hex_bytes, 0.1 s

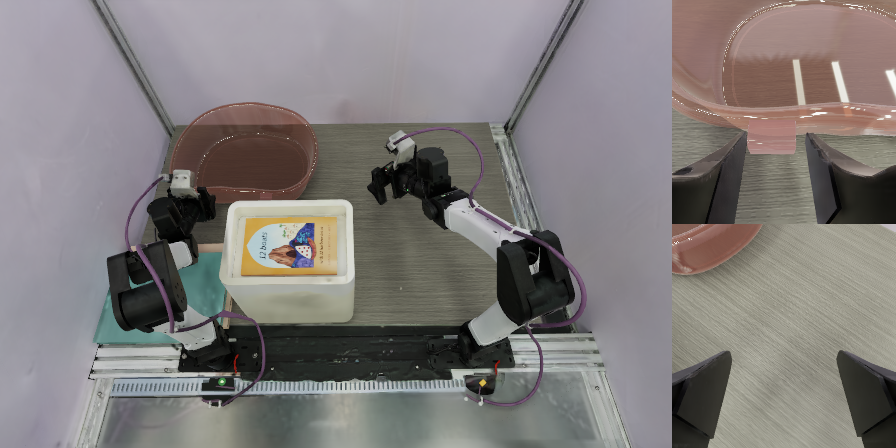R 111 784 592, -57 39 72, 78 0 62, 89. L -384 839 577, 6 23 97, 100 -1 -6, 44. Camera 948, -2 87 50, 100 2 0

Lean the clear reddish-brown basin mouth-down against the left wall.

8008008008008008000007FB8007FC8008008007F8
